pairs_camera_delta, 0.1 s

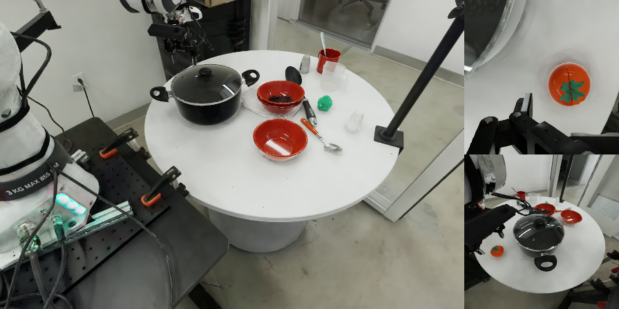R -192 -366 979, 2 68 74, -92 -27 28, 88. Camera 574, -3 -65 -76

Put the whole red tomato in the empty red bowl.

position x=+2 y=+25 z=+40 rotation rx=+1.2 ry=+0.1 rz=-0.2 grip=+1
